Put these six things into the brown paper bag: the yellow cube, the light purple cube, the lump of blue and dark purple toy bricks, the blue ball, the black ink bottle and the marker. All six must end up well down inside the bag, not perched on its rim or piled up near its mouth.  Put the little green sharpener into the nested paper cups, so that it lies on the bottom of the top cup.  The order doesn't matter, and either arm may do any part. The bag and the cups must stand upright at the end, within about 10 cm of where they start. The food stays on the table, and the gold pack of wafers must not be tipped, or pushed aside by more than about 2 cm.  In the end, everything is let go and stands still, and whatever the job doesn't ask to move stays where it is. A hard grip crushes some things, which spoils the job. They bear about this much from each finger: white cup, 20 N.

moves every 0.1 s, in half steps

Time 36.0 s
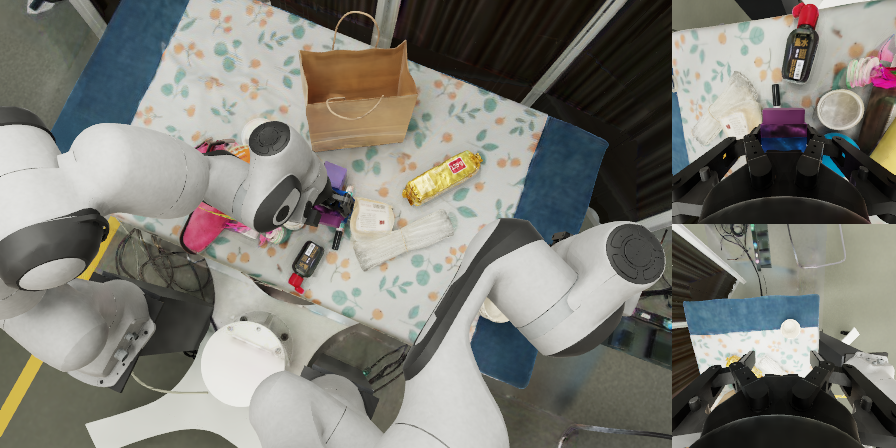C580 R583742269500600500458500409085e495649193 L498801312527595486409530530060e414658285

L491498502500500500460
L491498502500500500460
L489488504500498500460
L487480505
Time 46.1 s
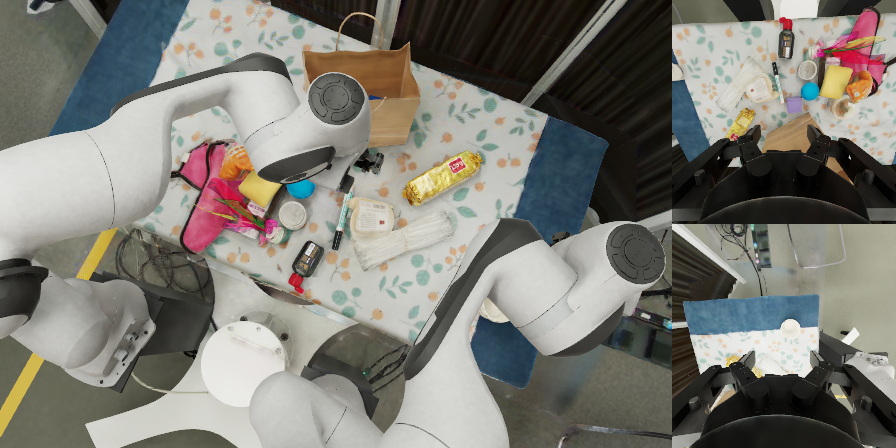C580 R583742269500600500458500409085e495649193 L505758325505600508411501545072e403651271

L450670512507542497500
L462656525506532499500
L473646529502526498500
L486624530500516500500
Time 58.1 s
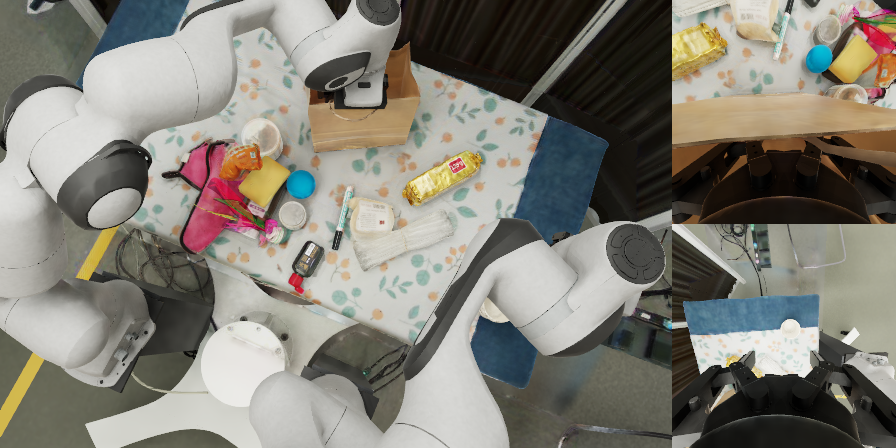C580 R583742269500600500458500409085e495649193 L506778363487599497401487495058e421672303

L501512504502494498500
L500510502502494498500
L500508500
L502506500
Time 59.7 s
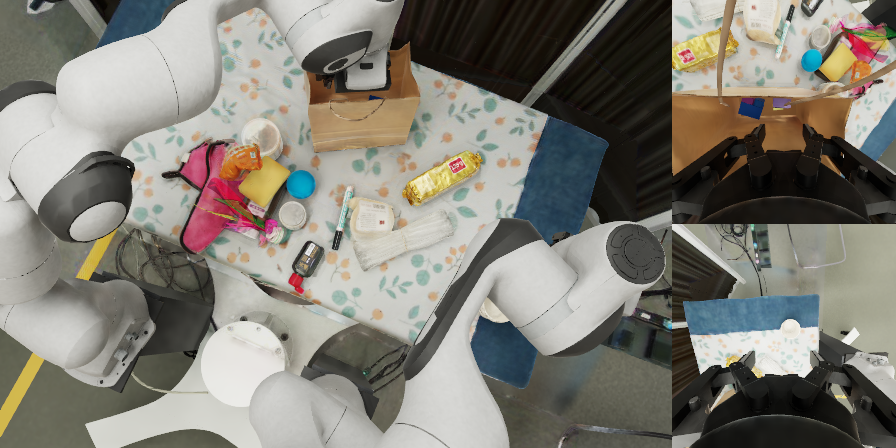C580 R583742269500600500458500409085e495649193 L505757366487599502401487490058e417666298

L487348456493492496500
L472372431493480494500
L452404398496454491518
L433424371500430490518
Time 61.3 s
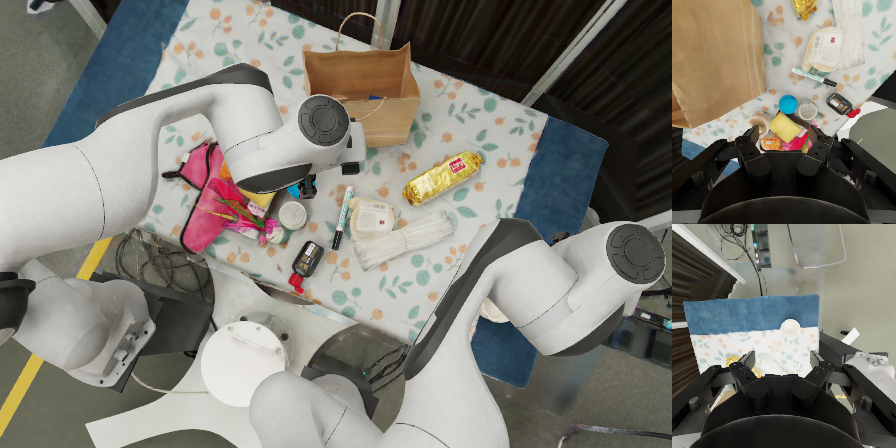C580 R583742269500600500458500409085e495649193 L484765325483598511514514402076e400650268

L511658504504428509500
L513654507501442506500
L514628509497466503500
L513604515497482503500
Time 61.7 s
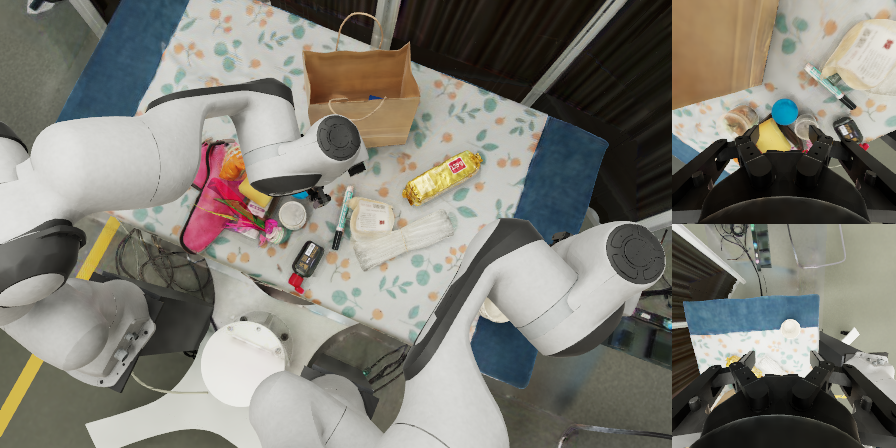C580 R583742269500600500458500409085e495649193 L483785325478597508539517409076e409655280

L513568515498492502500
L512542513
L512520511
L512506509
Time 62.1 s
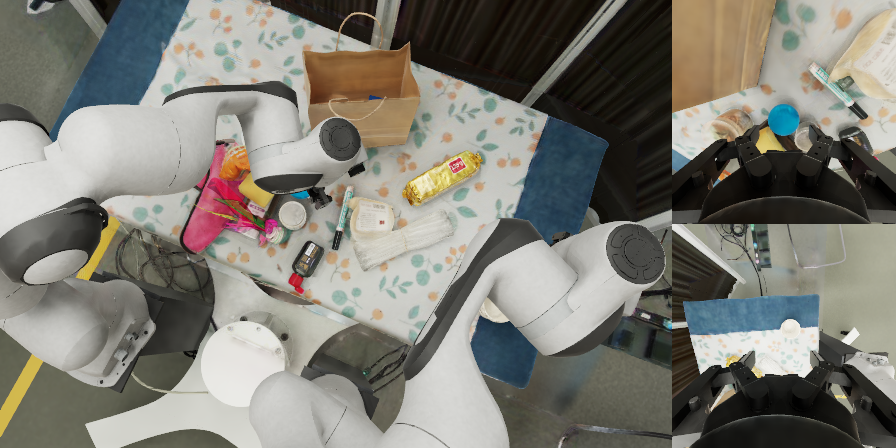C580 R583742269500600500458500409085e495649193 L483795326477597506542516411076e413658286

L513500507
L511500506
L511500506
L509502506
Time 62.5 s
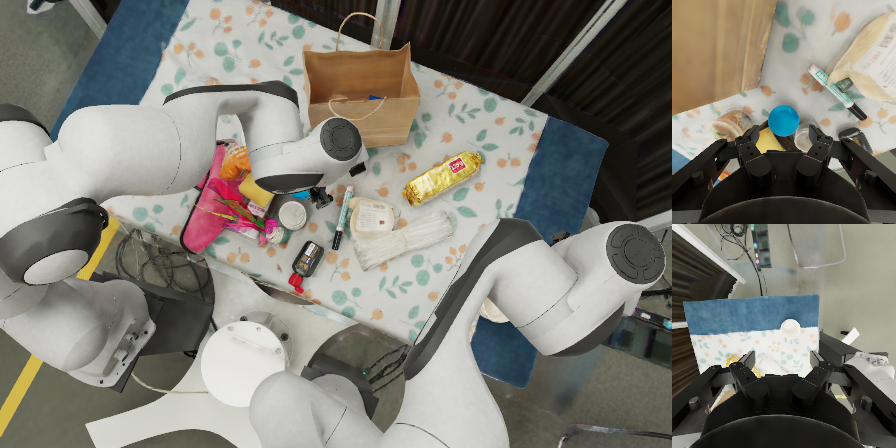C580 R583742269500600500458500409085e495649193 L484794326477597507542516411076e413658286

L507502506
L505504503
L502504500
L500504500
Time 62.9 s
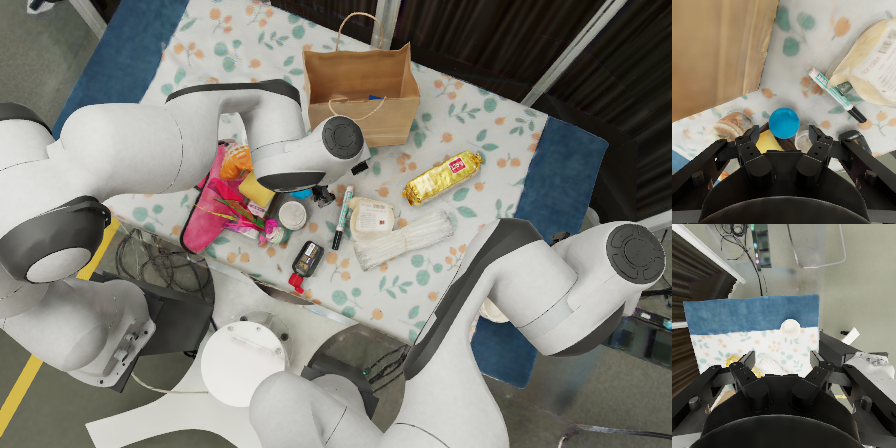C580 R583742269500600500458500409085e495649193 L485795327477597507542516411076e414659287

hold
hold
hold
hold
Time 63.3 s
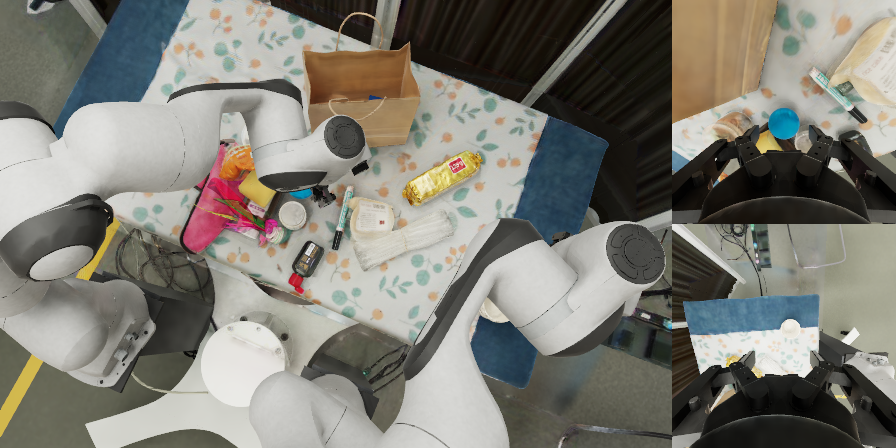C580 R583742269500600500458500409085e495649193 L485795327477597506542516411076e414659288

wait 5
L496506499
L496514499
L492536500
L487556501
L488568499
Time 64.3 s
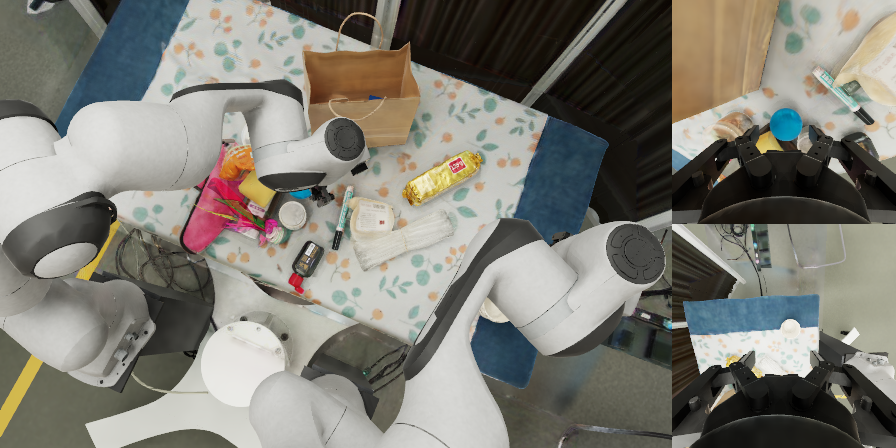C580 R583742269500600500458500409085e495649193 L484798328475597508542518411076e415660289

L488570498
L489560496
L491544494
L495526495
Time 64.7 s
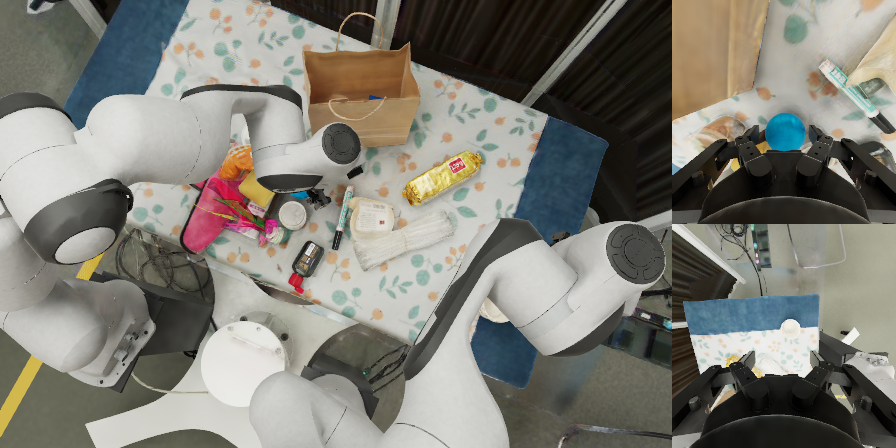C580 R583742269500600500458500409085e495649193 L482806328475597506542517411076e418663292

L497512493
L499506494
L499504494
L499504496
L499504496
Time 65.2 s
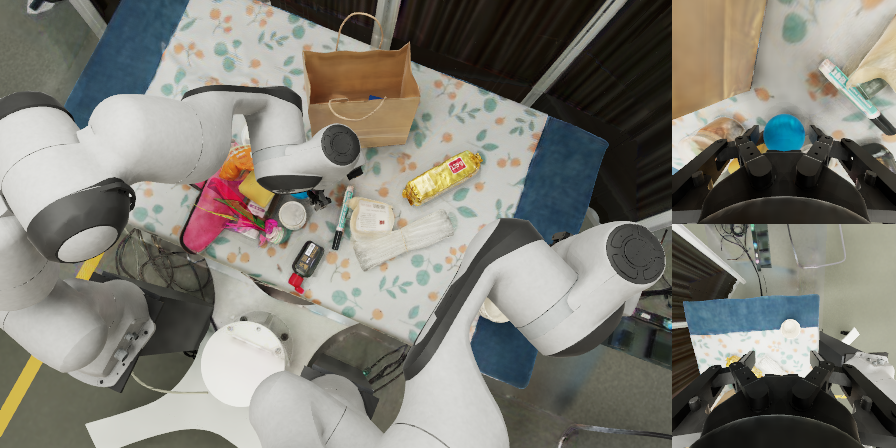C580 R583742269500600500458500409085e495649193 L482807328476597506542516411076e418664293

L497504495
L497502497
L497500497
L498496500
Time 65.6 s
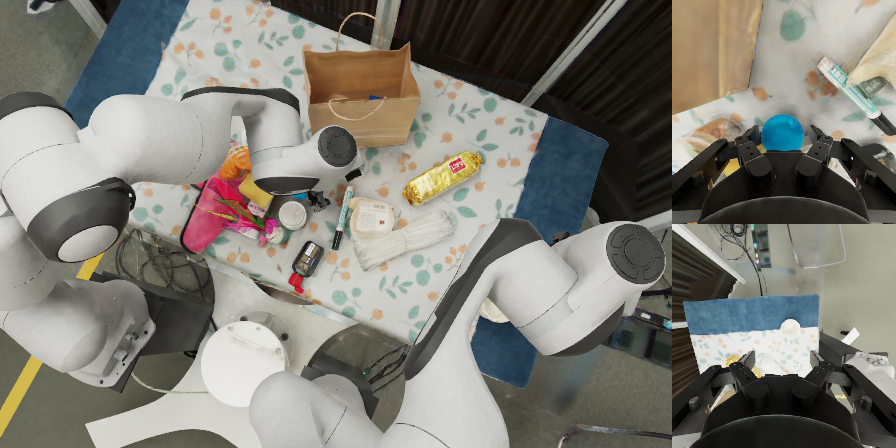C580 R583742269500600500458500409085e495649193 L482808327477597506542516411076e418664293

L500496502
L500494502
L500494502
L500494502502500500460
L498496502502500500460
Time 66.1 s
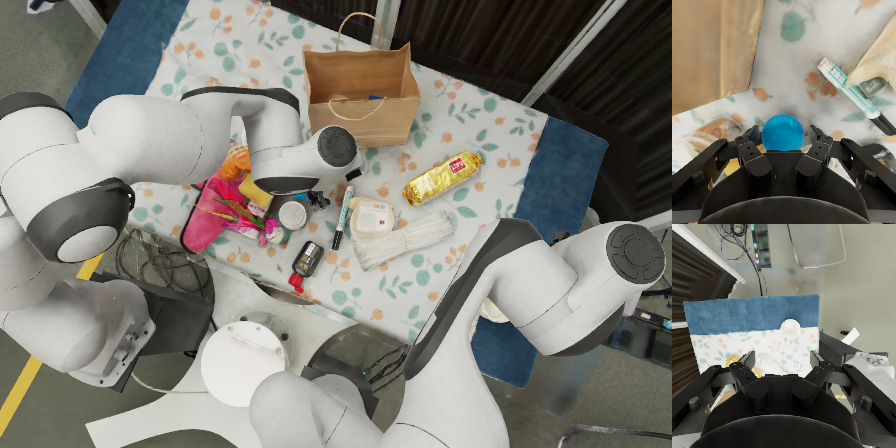C580 R583742269500600500458500409085e495649193 L482807327477597507542516411069e418664293

L498496500500500500460
L498498498500500500460
L497500497500500502460
L498500498500500502460
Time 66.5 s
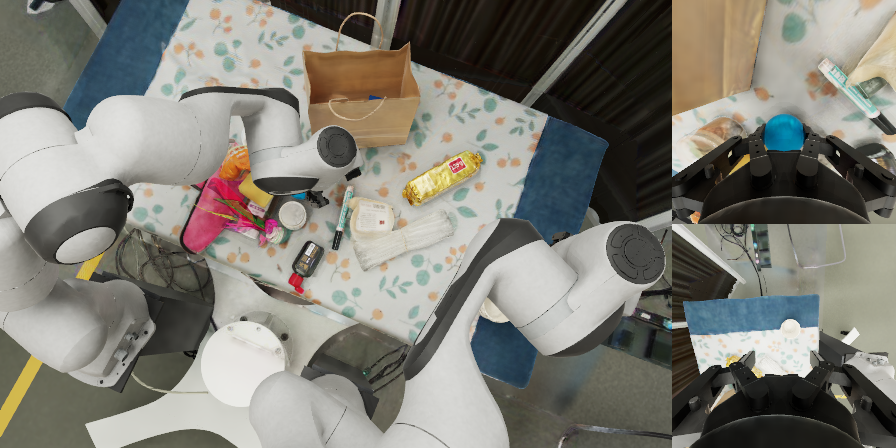C580 R583742269500600500458500409085e495649193 L482807328477597507542516411050e418663292

L503492497500500500460
L508482493
L519454488
L530428482
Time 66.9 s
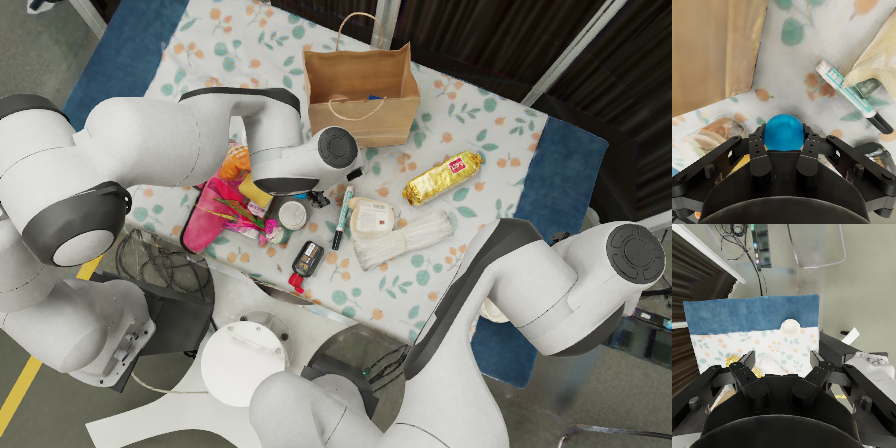C580 R583742269500600500458500409085e495649193 L483805327477597508542517411050e417662291

L553390472498510500490
L573362466496524499490
L589342466493546496490
L597334467491562494490
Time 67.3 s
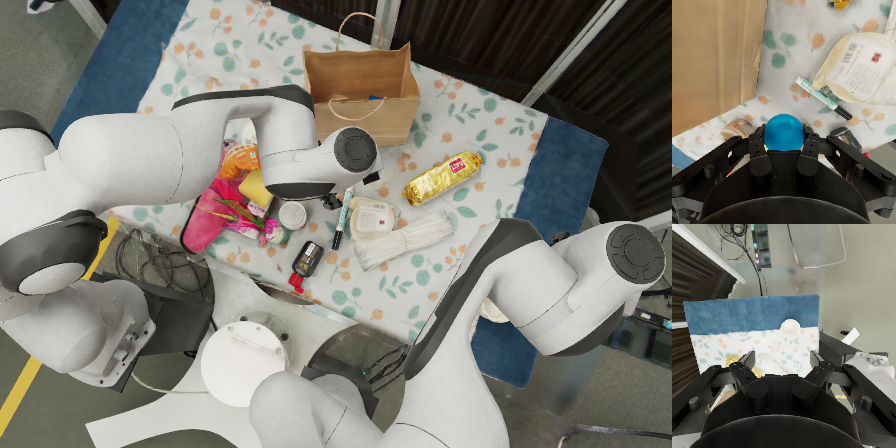C580 R583742269500600500458500409085e495649193 L491790324479597511533518407050e414658284

L598336474487576493490
L596340480485584493490
L595346487483590494490
L593352493483594494490
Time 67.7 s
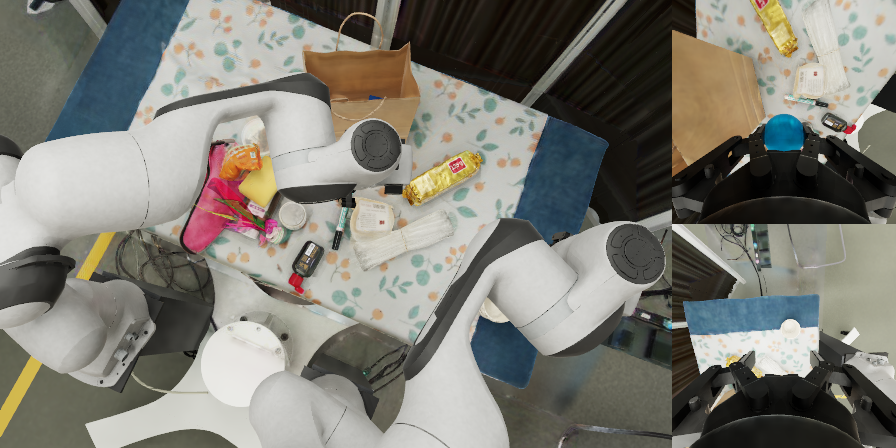C580 R583742269500600500458500409085e495649193 L506762321489598516488515402050e409653275

L592358501480598496490
L590360509480598498490
L587362525478598499490
L584362538478598499490
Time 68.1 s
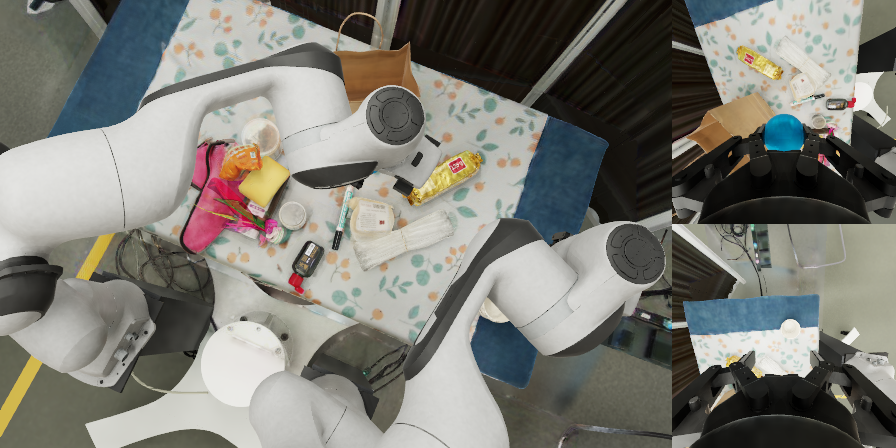C580 R583742269500600500458500409085e495649193 L516742322496599516447512416050e408652273

L578372564475598501490
L574386583473596500490
L554424612471588502490
L538456631471582502490
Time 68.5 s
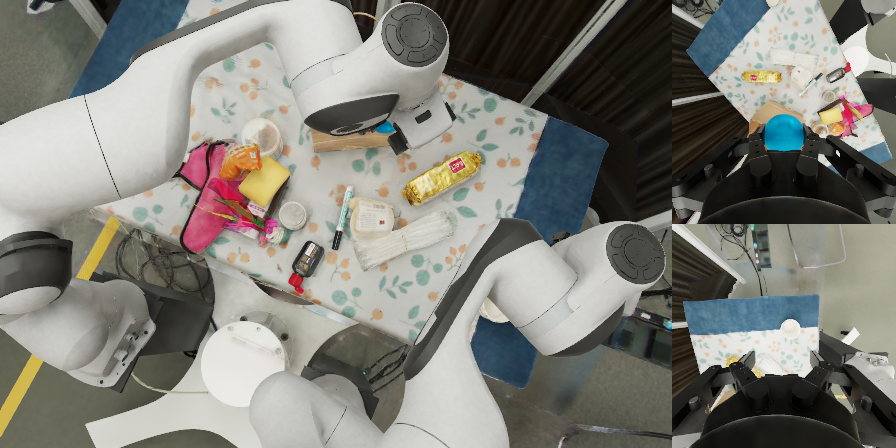C580 R583742269500600500458500409085e495649193 L522720335499599512412505454050e411656281

L512506646473576502490
L494542652475572503490
L482572633479556502490
L478588614484540501490
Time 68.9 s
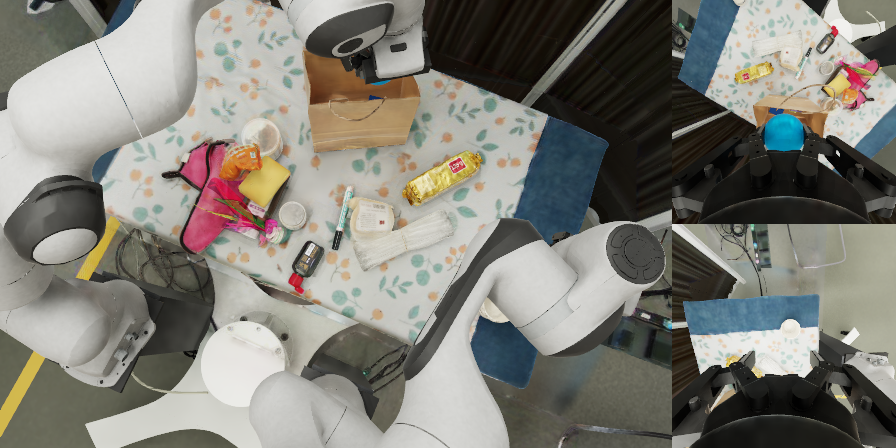C580 R583742269500600500458500409085e495649193 L518725356499600503401499483050e415662293

L486588577488524499490
L495580552493516496490
L506560528497510497490
L507544514498508498490
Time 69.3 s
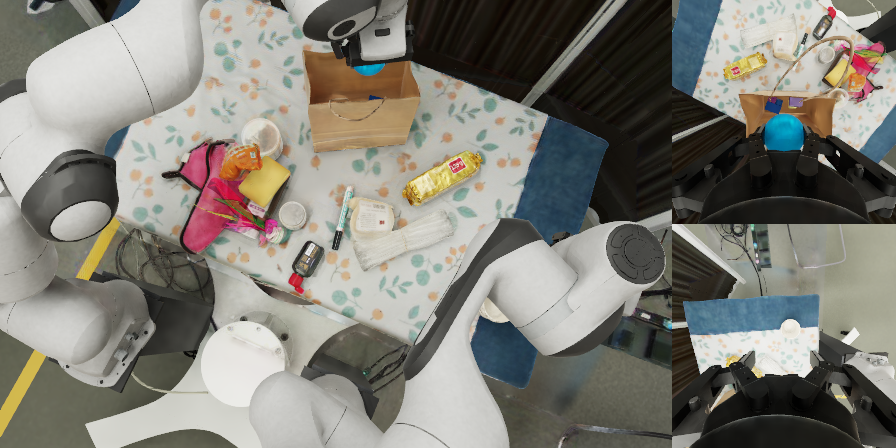C580 R583742269500600500458500409085e495649193 L516736364498600500401498489050e416666299

L507526508498508498490
L507514506498508498490
L505508507499506496490
L505506507499506496490
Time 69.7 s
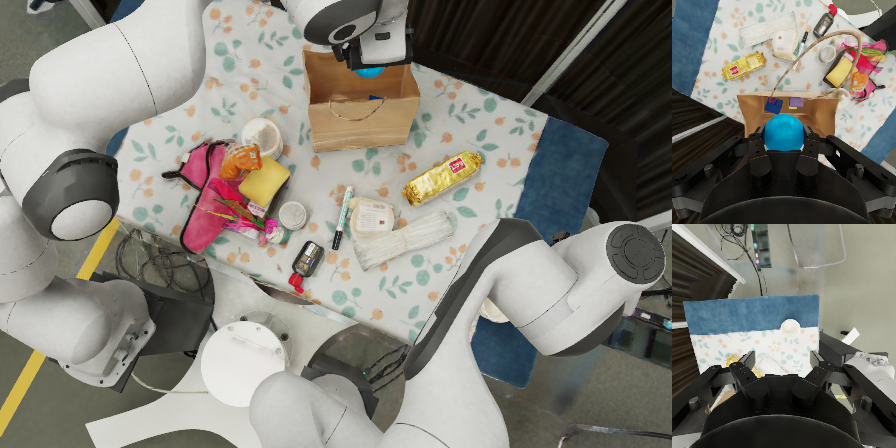C580 R583742269500600500458500409085e495649193 L516738364499600500401499489050e416666299

L505508507498506498490
L503508507498506498490
L503506507498506498490
L503506507
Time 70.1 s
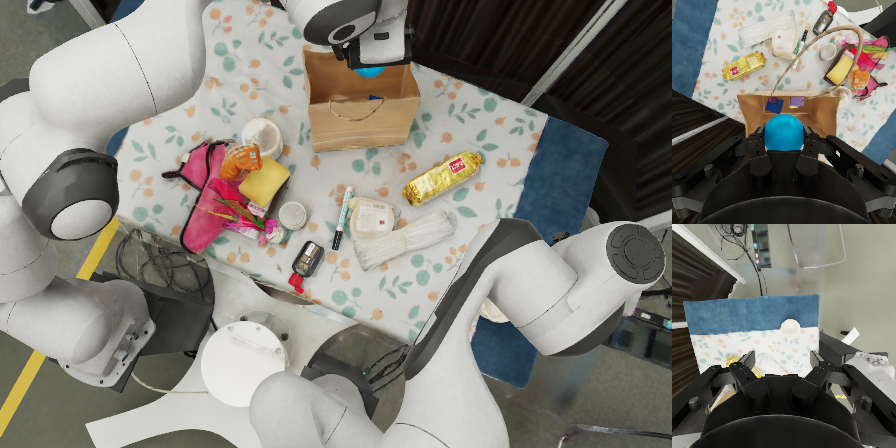C580 R583742269500600500458500409085e495649193 L516738365499600500400499491050e416666299

L503504505
L504504501
L507502497
L507502497
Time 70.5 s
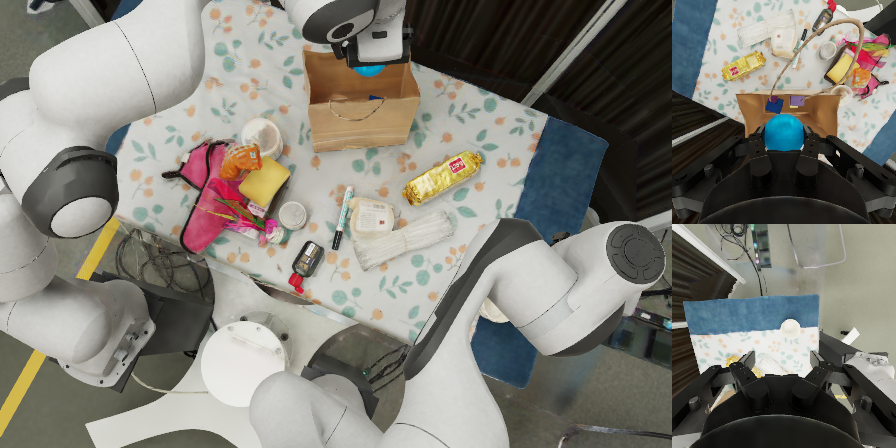C580 R583742269500600500458500409085e495649193 L516739365500600500400500492050e416667300

L504500499
hold
hold
hold
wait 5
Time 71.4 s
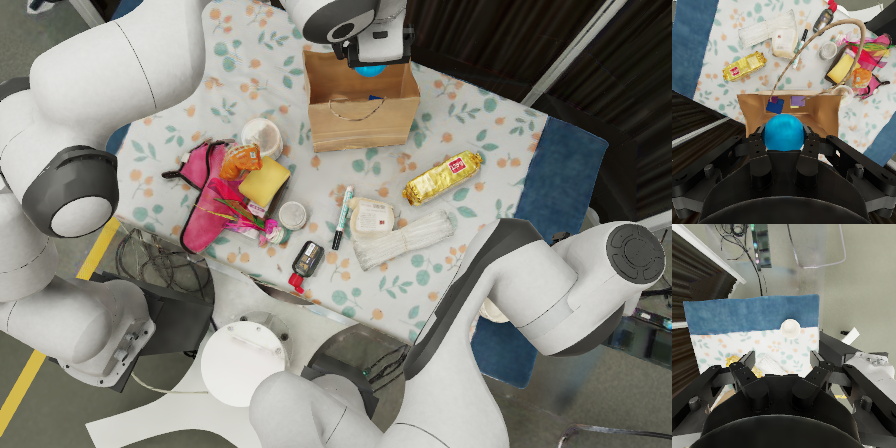C580 R583742269500600500458500409085e495649193 L516739365500600499400500492050e416667300

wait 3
L502510498
L502518498
L504544499
L506566501
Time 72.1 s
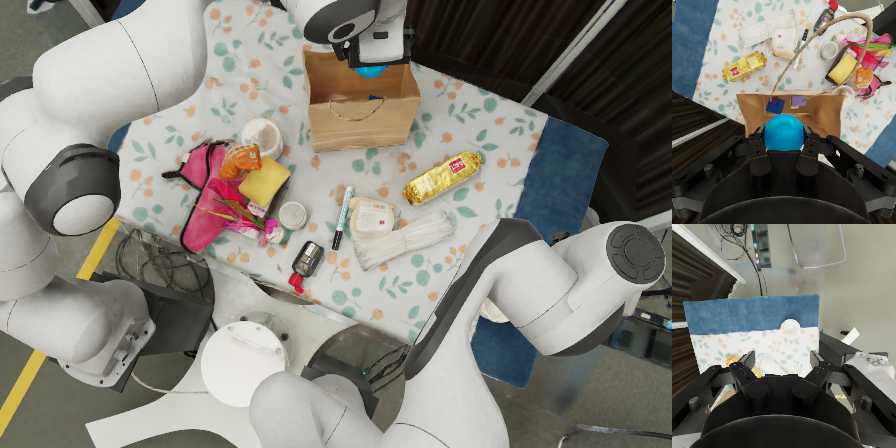C580 R583742269500600500458500409085e495649193 L517741365500600499400500492050e416668301

L504598499
L498622498
L495636497
L491640496
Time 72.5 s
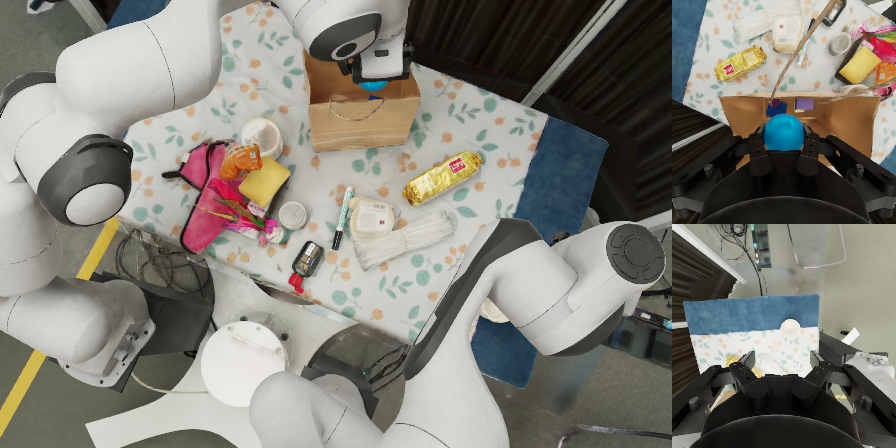C580 R583742269500600500458500409085e495649193 L519758365501600497400501493050e418671304

L488628498
L488614498
L488590498505498503490
L488572498505498503490
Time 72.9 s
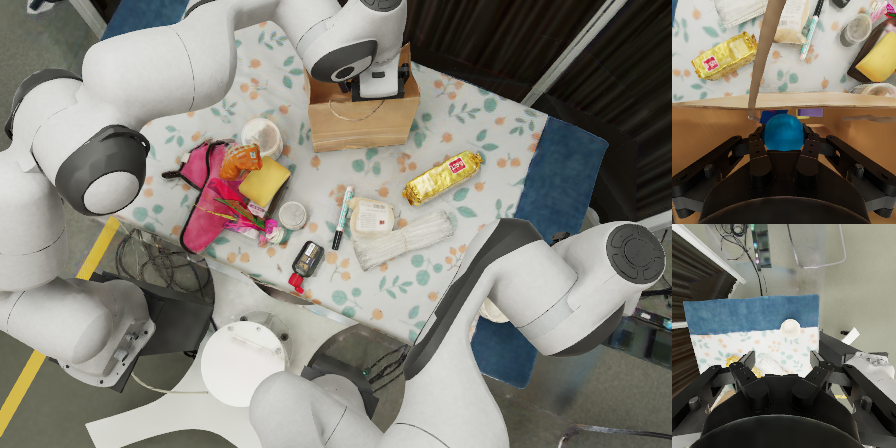C580 R583742269500600500458500409085e495649193 L518775365501600497400501494050e420675308

L484550497505498503522
L483534494505496503522
L482518496505496503522
L484508499505496503517
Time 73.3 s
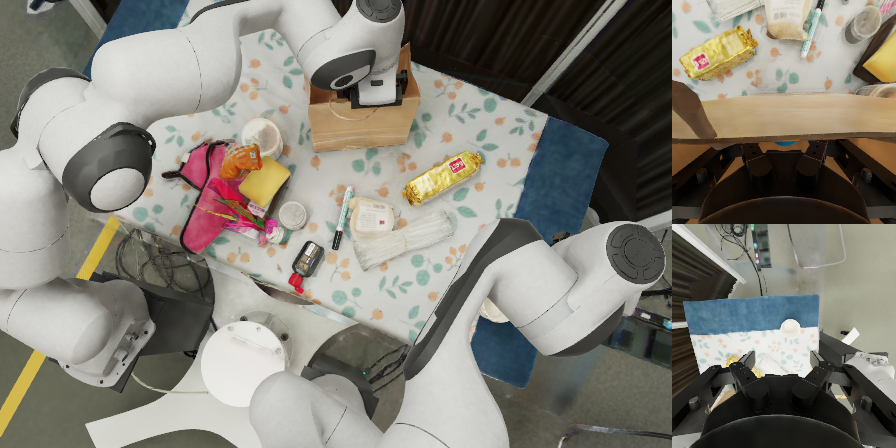C580 R583742269500600500458500409085e495649193 L518781364501600496400500493067e421677309

L486502499505498503505
L485502501506498501500
L485502501506498501500
L485502501505498503500
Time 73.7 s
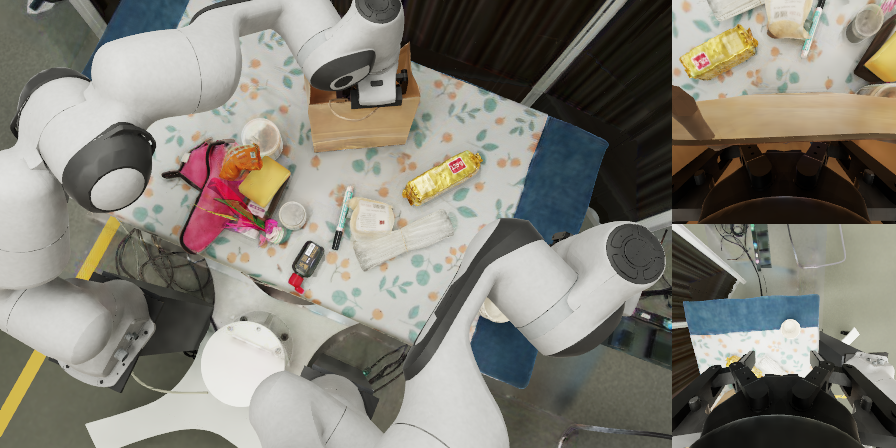C580 R583742269500600500458500409085e495649193 L518781365501600497400501493072e421677309

L484500499505498503500
L486496497
L491492496
L493492496
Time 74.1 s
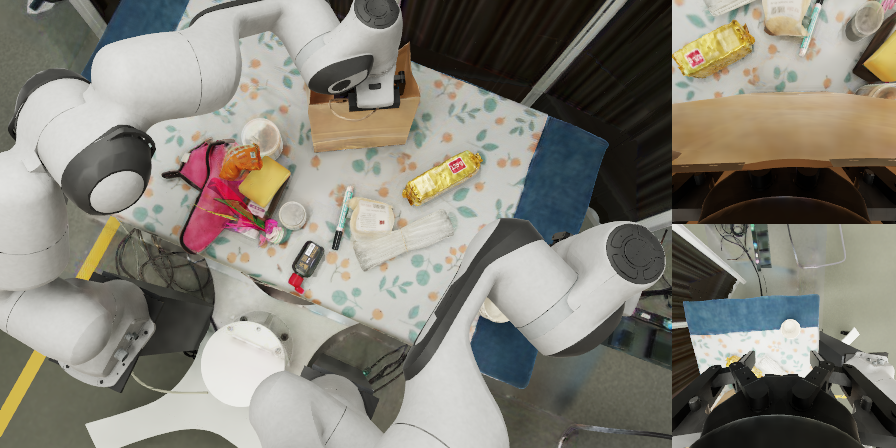C580 R583742269500600500458500409085e495649193 L517781364500600499400500492072e420676308

L494494499
hold
hold
L502504500
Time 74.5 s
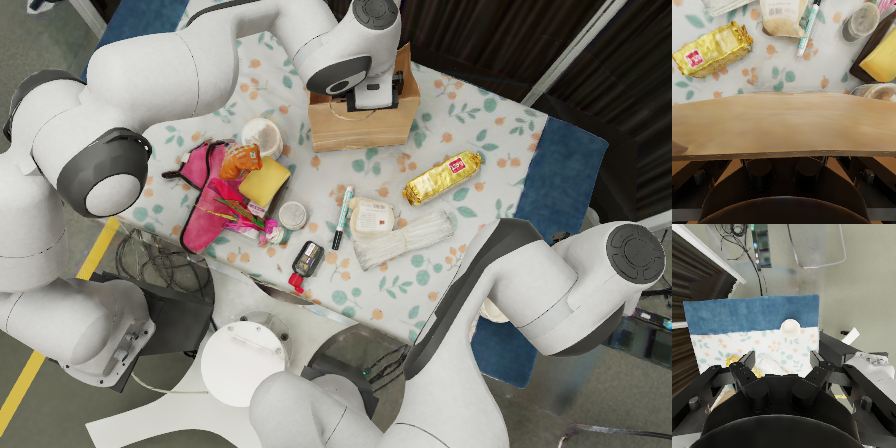C580 R583742269500600500458500409085e495649193 L516780364499600500400499492072e420675307

L504504501
L504504501
L506504501
L504504501
L504504501
L504504501
L504504501
L504492501
L504482501
L504450501
L504418501
L502372500
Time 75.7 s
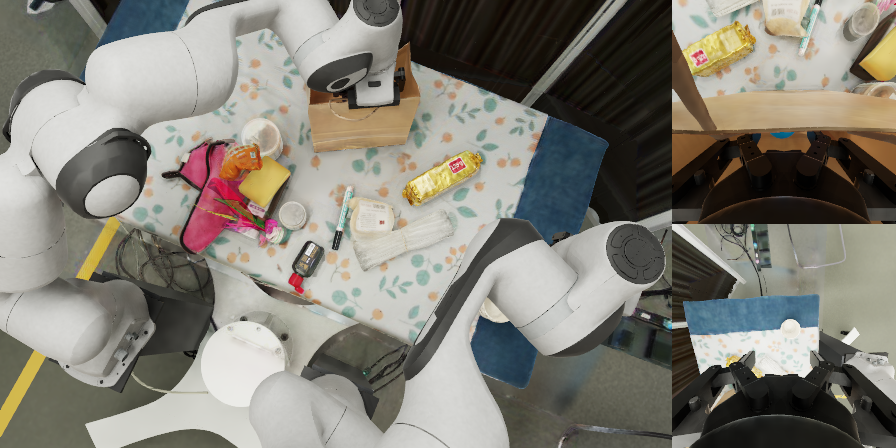C580 R583742269500600500458500409085e495649193 L517776365500600501400500492072e420674306

L497336495
L494310491
L493298486
L483304464494506499500
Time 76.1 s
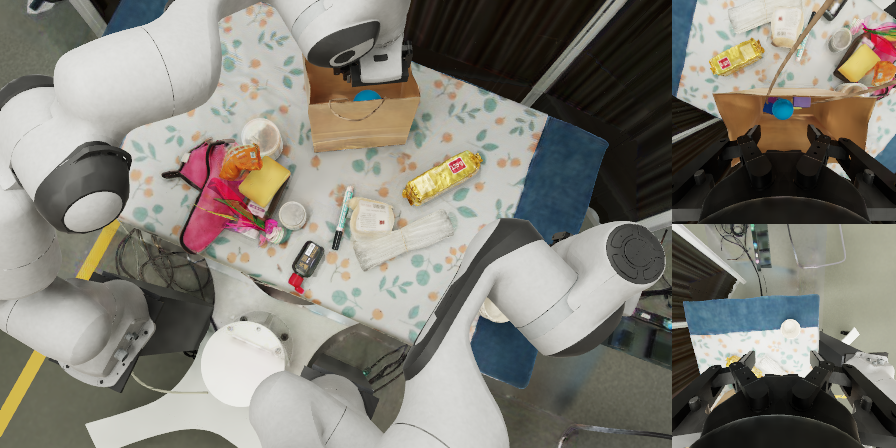C580 R583742269500600500458500409085e495649193 L517751366499600502400499490072e417668300

L476316442492512498500
L461346404492518498500
L449368377492522500500
L432410349494528501500
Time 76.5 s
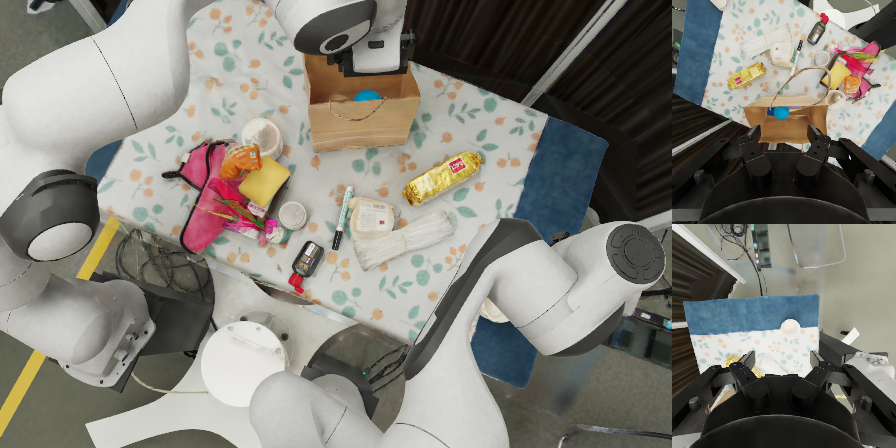C580 R583742269500600500458500409085e495649193 L514727355501600501400501497072e412660291

L416446329495530503500
L405498322497532503500
L399536323499534504500
L402576334500534502500
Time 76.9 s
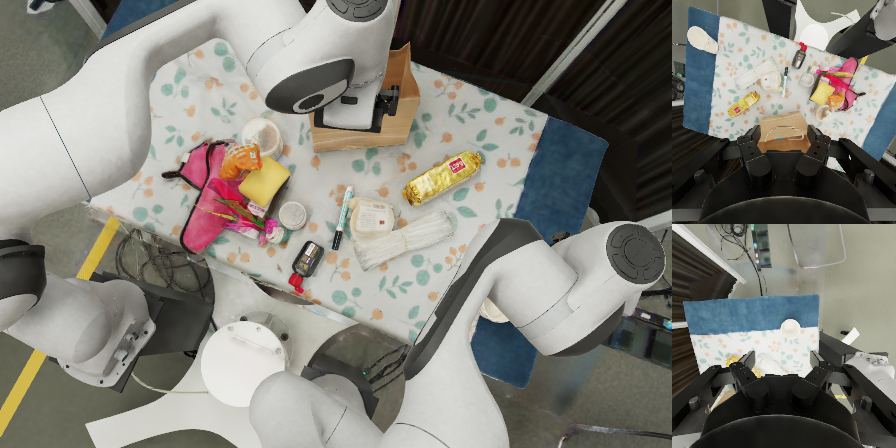C580 R583742269500600500458500409085e495649193 L508723334500600499401500511072e403651275

L404600347500534500500
L411620360500534500500
L419628370500534498500
L429636381500534498500
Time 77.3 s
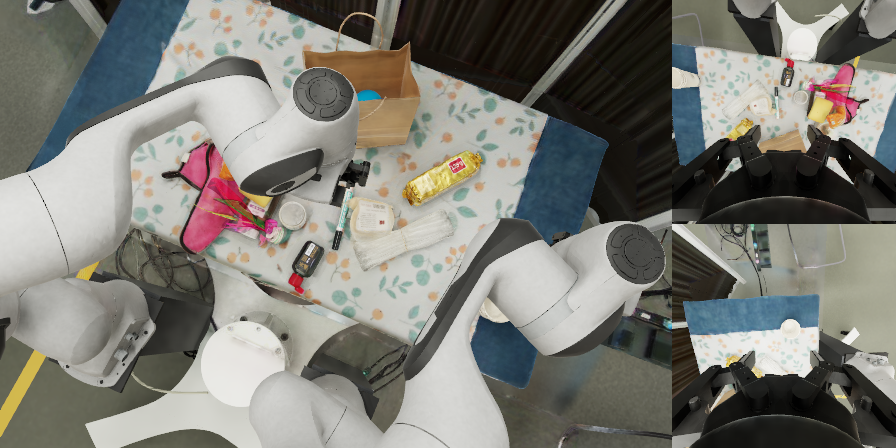C580 R583742269500600500458500409085e495649193 L496742311499600499404499529072e395648257

L436640386500532498500
L440644395500530498500
L445646402500530498500
L449648413498526498500
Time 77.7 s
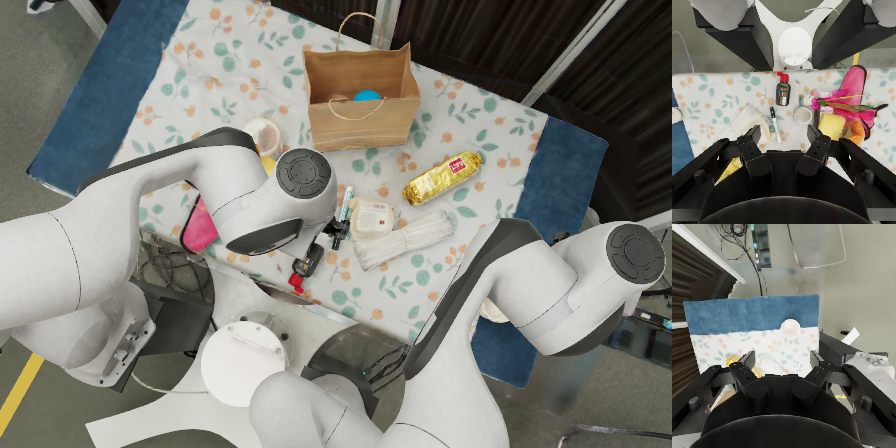C580 R583742269500600500458500409085e495649193 L489765295499600500410499543072e393648253

L454648421498524498500
L466642431497518497500
L474638441494512499500
L482620457494508501500
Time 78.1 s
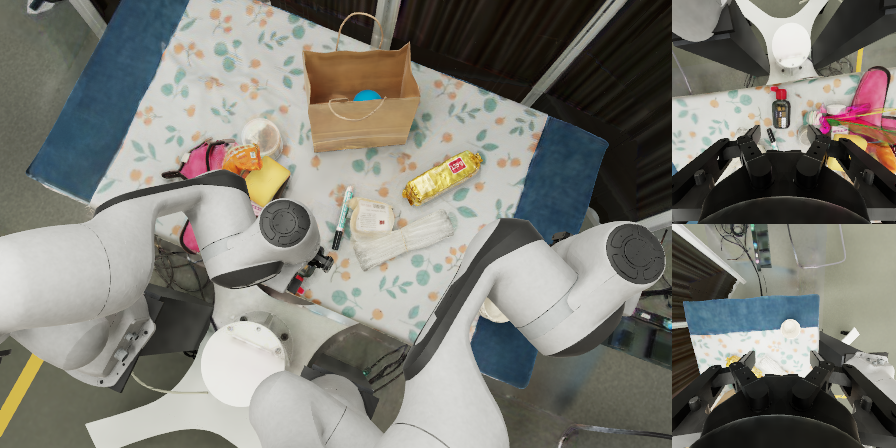C580 R583742269500600500458500409085e495649193 L483785286500600502414499551072e397648256

L491604467494502501500
L498576479494500501500
L501556488
L500532498
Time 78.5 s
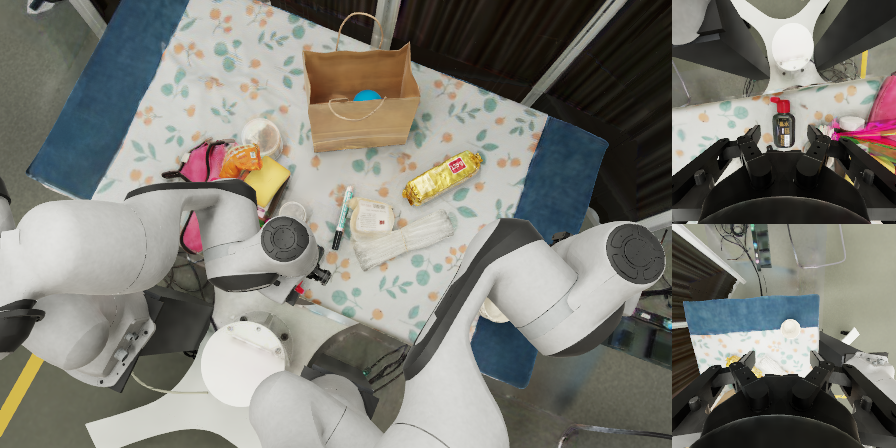C580 R583742269500600500458500409085e495649193 L482796281500600500415500552072e404650265

L499516504
L500506508
L500502508
L500500508
L500500508
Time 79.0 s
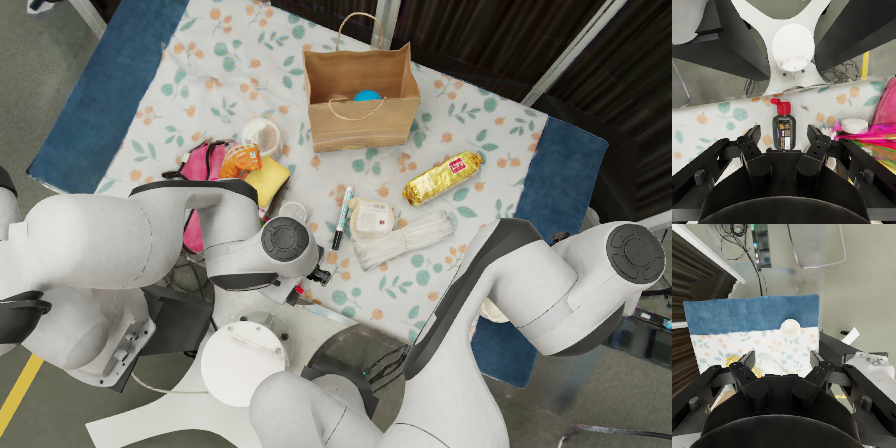C580 R583742269500600500458500409085e495649193 L482797281500600499415501552072e405651267

L500500508
L501500506
hold
hold
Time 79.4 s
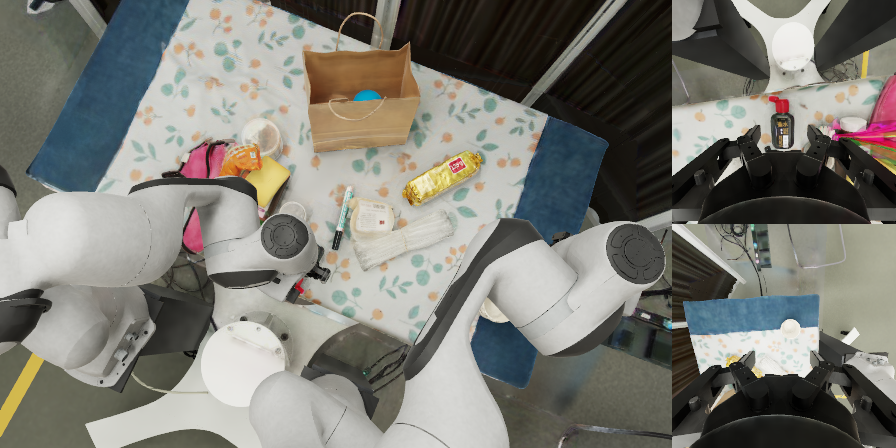C580 R583742269500600500458500409085e495649193 L482797282500600499414500552072e405651268

hold
hold
hold
hold
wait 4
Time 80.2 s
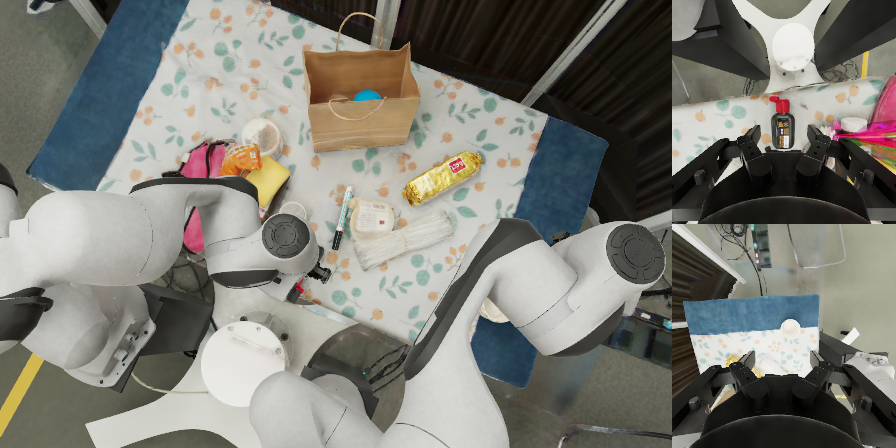C580 R583742269500600500458500409085e495649193 L482797282500600499414500552072e405651268

hold
hold
L500508500
L502516500
L504536501
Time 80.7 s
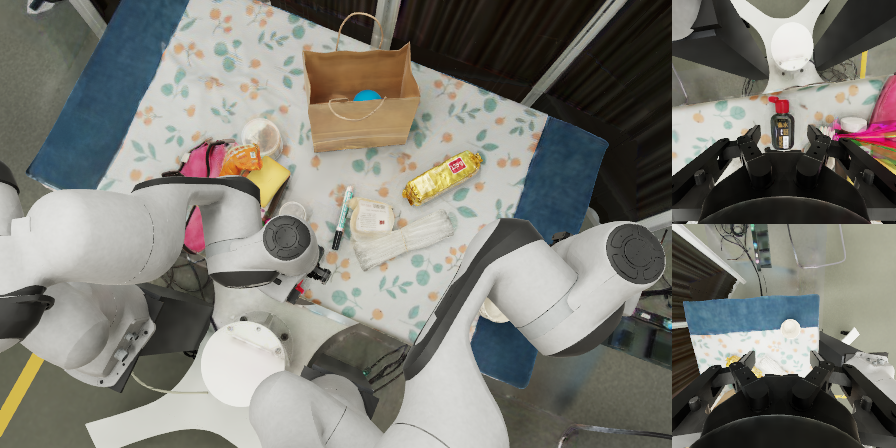C580 R583742269500600500458500409085e495649193 L482798282499600500415499552072e406651269

L506552501498496500500
L509560498
L508560493495498497500
L508548490495500497500
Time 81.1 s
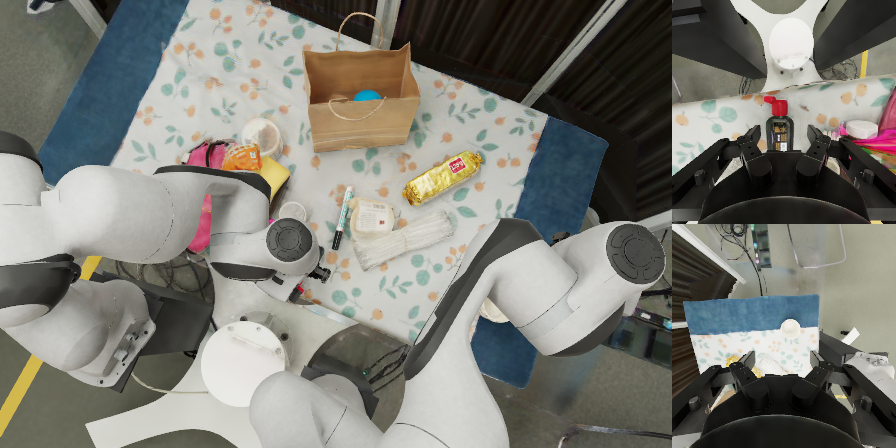C580 R583742269500600500458500409085e495649193 L482805283498600501414498551072e410654276

L508534491
L508518493
L509506496
L509498498
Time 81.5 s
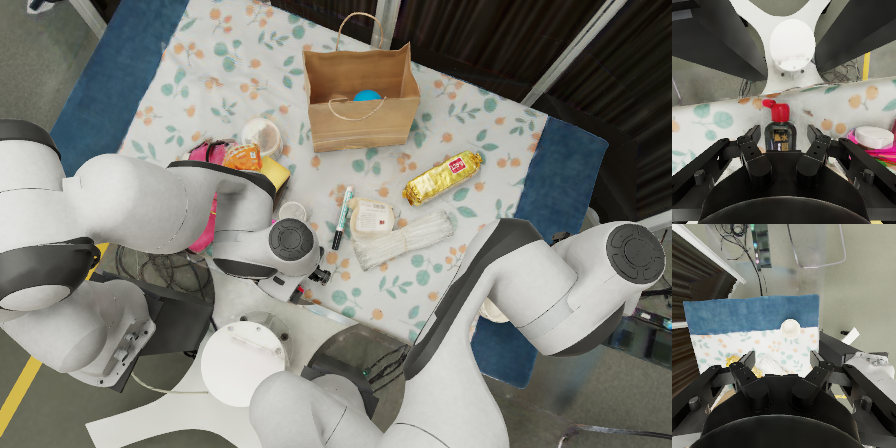C580 R583742269500600500458500409085e495649193 L481810282498600498414499551072e414657280

L508496500
L508496500
L506496499
L504496499
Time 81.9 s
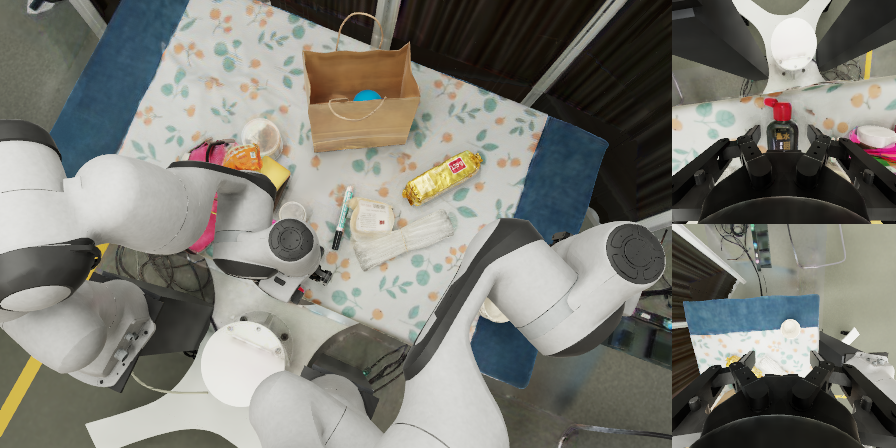C580 R583742269500600500458500409085e495649193 L482809282499600499414500551072e414657280

hold
hold
L498498502
L496498501
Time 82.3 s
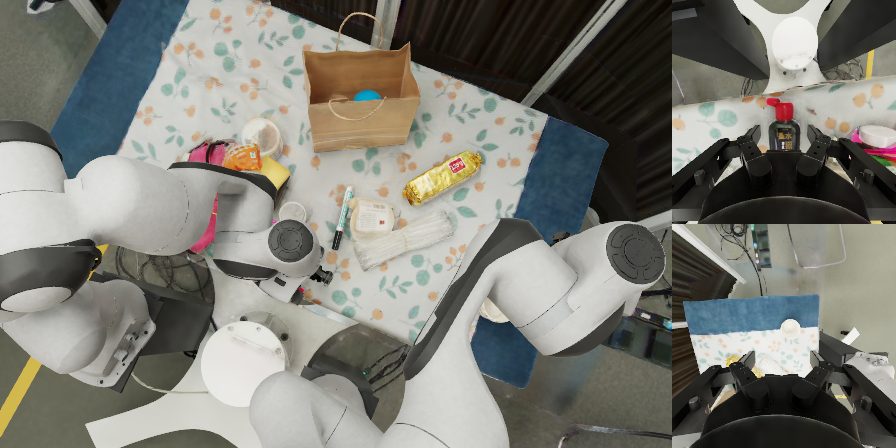C580 R583742269500600500458500409085e495649193 L483809282500600499414500551072e414657280

L496498501
L496498501
L496498501
L496498501
L496498501
L496496501500500500460
L496496501500500500460
L498496502500500500460
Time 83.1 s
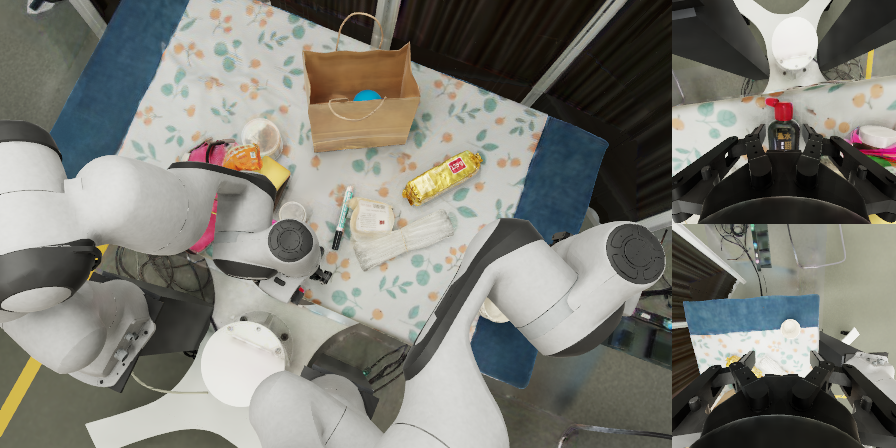C580 R583742269500600500458500409085e495649193 L483809282500600499414500551057e414657280

L498496502500500500460
L498496500500500500460
L500498500500500500460
L500488500500498500460
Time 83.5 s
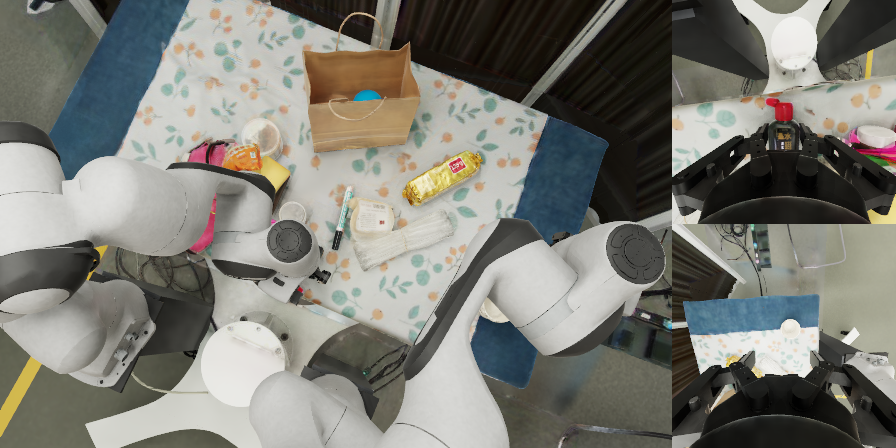C580 R583742269500600500458500409085e495649193 L482809282500600499414500551046e414656279

L502478500
L502450500
L500424502
L497384514499490504490
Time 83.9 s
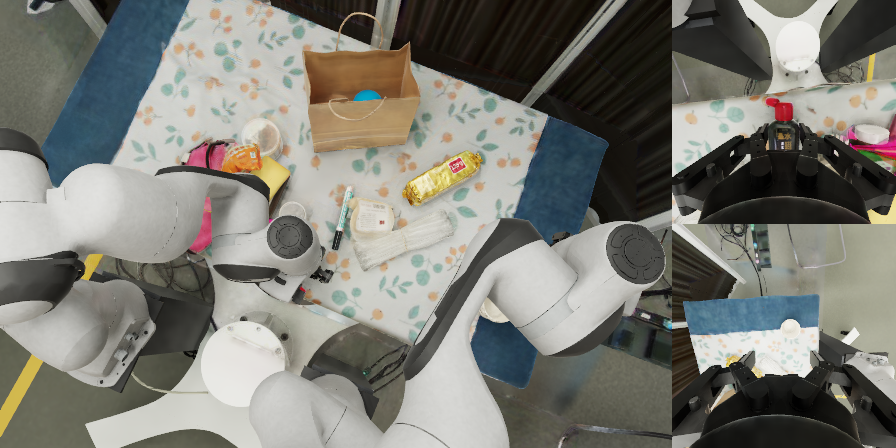C580 R583742269500600500458500409085e495649193 L484803281501600496413502548046e410654274

L495354523499478506490
L496330538494458507490
L505316546490444508490
L516316550485430505490
